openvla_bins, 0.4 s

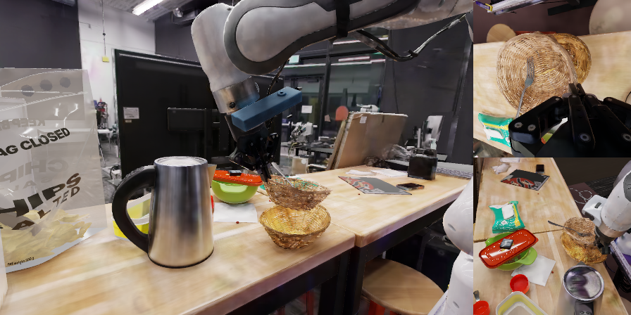R 66 41 549, 35 87 34, -81 47 -35, 4. Camera 323, 4 -98 -17

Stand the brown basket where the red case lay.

142 128 144 130 128 125 1
